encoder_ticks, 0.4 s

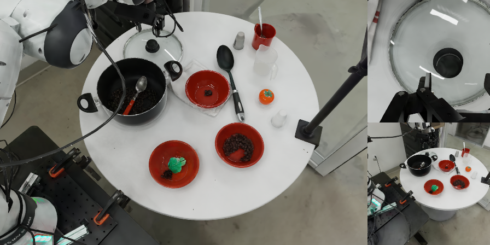R joints 12 59 10 -71 -12 129 5, 706 246 122, 0 -1 -100, -34 94 -1, 71. Camera 181 -385 950, 35 30 -89, 65 -76 0
2188,2718,2161,1244,1914,3513,2109,71

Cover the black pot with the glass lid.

2191,2768,2159,1290,1914,3517,2105,70
